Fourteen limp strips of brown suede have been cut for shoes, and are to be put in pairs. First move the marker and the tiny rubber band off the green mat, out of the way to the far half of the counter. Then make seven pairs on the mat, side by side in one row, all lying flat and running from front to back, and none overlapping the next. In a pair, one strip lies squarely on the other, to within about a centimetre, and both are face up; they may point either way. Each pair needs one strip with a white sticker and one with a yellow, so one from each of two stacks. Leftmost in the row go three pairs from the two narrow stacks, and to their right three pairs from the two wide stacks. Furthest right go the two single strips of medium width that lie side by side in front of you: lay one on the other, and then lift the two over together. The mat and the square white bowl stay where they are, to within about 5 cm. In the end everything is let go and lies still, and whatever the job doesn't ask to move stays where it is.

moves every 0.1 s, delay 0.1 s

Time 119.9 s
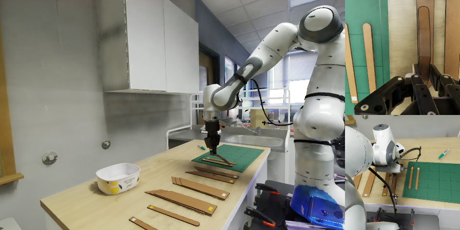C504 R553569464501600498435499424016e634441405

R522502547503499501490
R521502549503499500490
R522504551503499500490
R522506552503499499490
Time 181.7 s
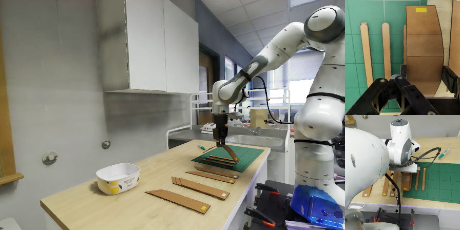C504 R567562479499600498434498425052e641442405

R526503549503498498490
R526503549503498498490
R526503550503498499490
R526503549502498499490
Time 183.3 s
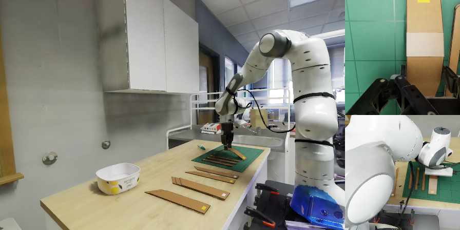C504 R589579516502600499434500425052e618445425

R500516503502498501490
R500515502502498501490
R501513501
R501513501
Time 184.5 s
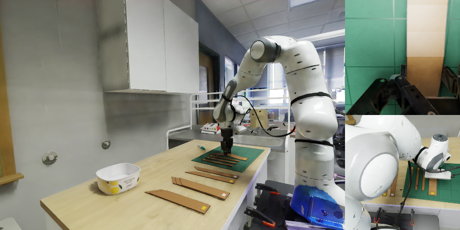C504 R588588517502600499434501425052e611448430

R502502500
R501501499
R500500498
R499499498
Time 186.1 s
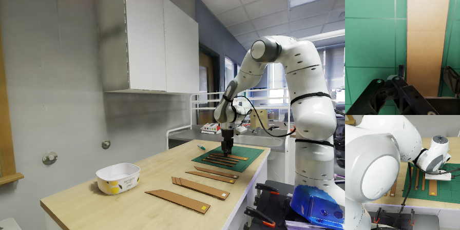C504 R589589516500600501435501424062e612448430

R500501500500500500509
hold
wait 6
R499480498
R497460496
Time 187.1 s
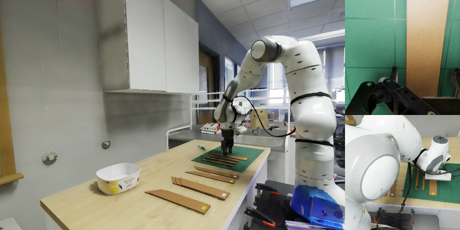C504 R589589516500600501435501424075e613448430

R491455485
R485455473
R480468462
R478481454
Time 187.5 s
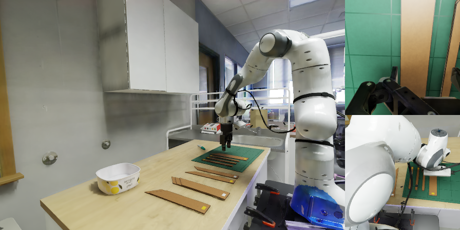C504 R585578514499600502436501423075e619445424

R477491450
R477496450
R478497452
R478497454
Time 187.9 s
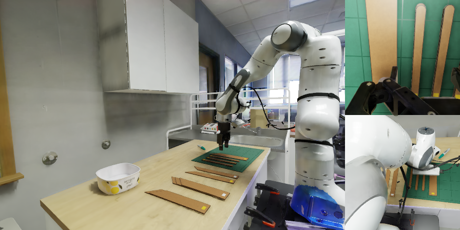C504 R577576502499600501436500423075e625443417

R478497455
R478496456500501498500
R477497456
R477497456
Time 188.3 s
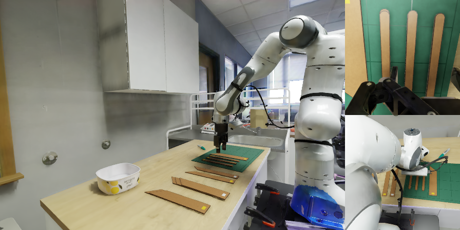C504 R570576489499600500437499423075e629442413

R478497458
R478497458
R478497458
R479498458501501498500
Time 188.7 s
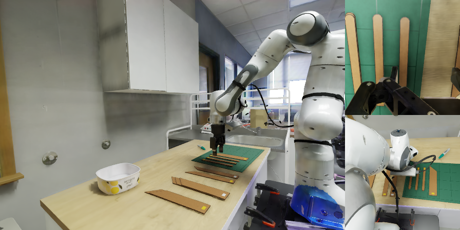C504 R562575476499600500437499422075e631441410

R478498458
R478498458
R478498459
R477498458
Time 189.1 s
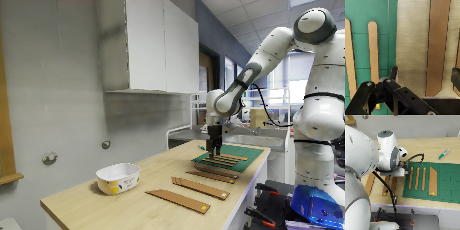C504 R554575464500600500438500422075e631441407

R476498457500501499500
R476499457
R475499457
R475499457
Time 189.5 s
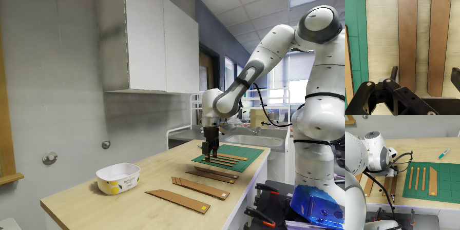C504 R547575452500600501439500421075e631441406

R475499458
R475500457
R473500458
R472500459
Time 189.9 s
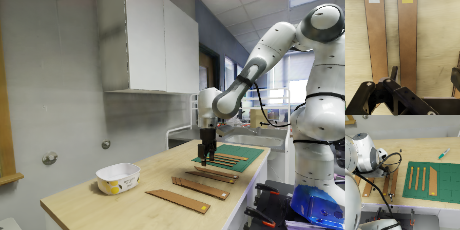C504 R540575440499600500439500421075e630441404

R470503459
R468507459
R469509463500502498500
R472516468500502498500
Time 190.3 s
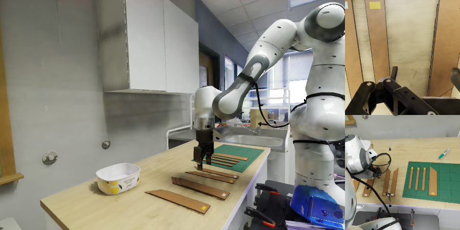C504 R533574428499600501439500421075e628441403

R474521473500503498500
R480519482500503498500
R484522487499503498500
R487523491499503498500
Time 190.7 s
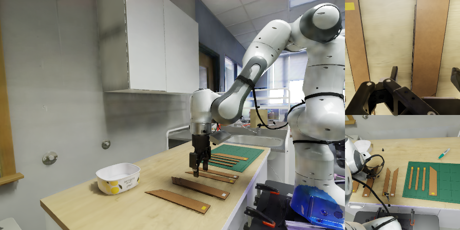C504 R528578420499600501439500421075e622441403

R488521493500503498500
R490520494500502498500
R490519495
R491517496
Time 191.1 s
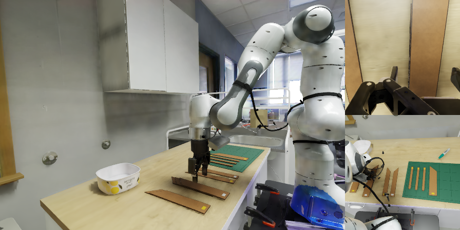C504 R527583419499600501439500421075e617442404

R492514497
R492513497
R492513497
R492513497
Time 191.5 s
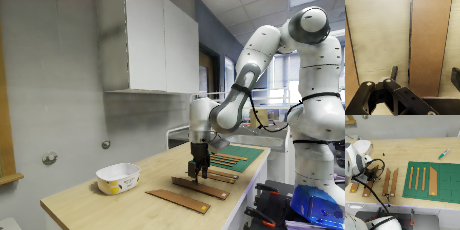C504 R527586419499600500439500421075e614443405

R492513497
R493512497
R493510497
R493508497
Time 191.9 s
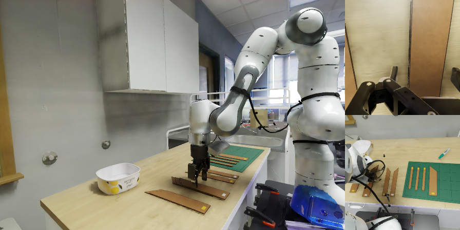C504 R527588419499600500439500421075e612443405

R493506497
R493505498
R493505498
R494505498
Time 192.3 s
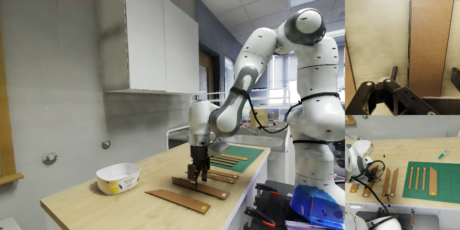C504 R527589419499600500438500421075e611443406

R496504499
R498502500
hold
R501499501
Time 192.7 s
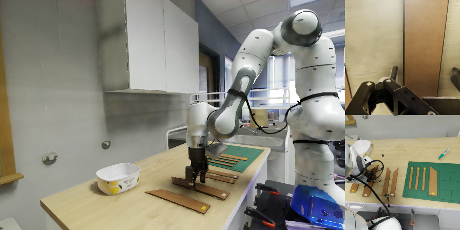C504 R525590418500600501438501422075e608444406

R502498501
R503498501
R503498501
R503498501
R502498501
R502498501
R501498500
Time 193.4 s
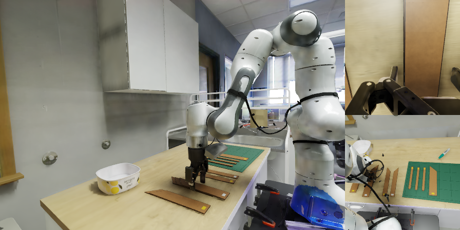C504 R525590418501600501438501422075e608444406

R501498500
R501498500
R501498500
R501498500
R501499500
R502500501
R502501501
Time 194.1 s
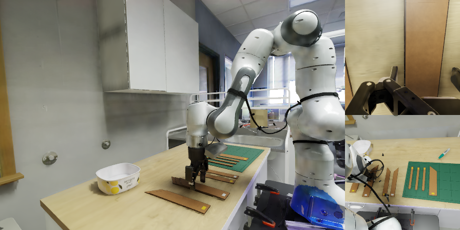C504 R525590418501600501438501422075e608444406

R502501501
R502501501
R502501500
R502501500
R502501500
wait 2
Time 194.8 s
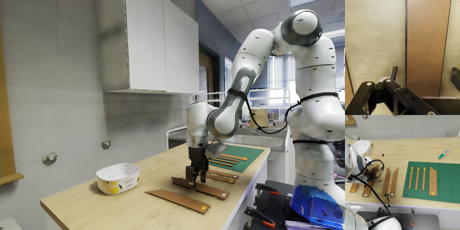C504 R526590419501600501438501422075e608444406

hold
R499500501500500501460
R499500500500500501460
R499500500500500501460
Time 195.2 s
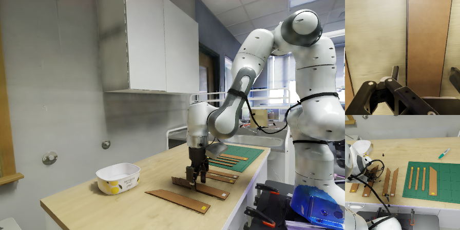C504 R526590419501600501438501422068e609444406

R499500500500500501460
R499500500500500501460
R499500500500500500460
R499500500500500500460
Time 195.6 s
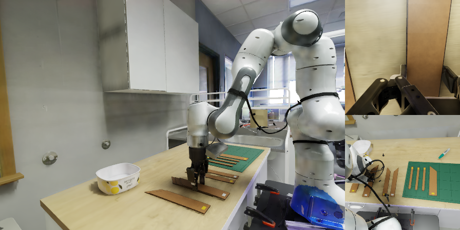C504 R526590419501600501438501422052e609444406

R499500500500500500460
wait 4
R499488500
R499475500
R500454501
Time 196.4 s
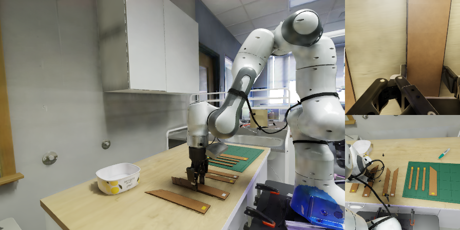C504 R526589419500600501438501422052e610444406

R502438500
R510437505
R518444509
R529459517
